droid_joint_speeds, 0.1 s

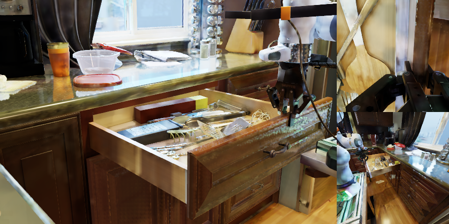R joints 43 -6 32 -159 4 155 -27, 368 -102 -58, 0 1 -100, -14 99 1, 19. Camera 1118 450 245, -52 -80 -30, -84 54 0

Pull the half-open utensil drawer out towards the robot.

[-0.01, 0.00, 0.01, 0.00, 0.01, 0.01, -0.01, 0.99]
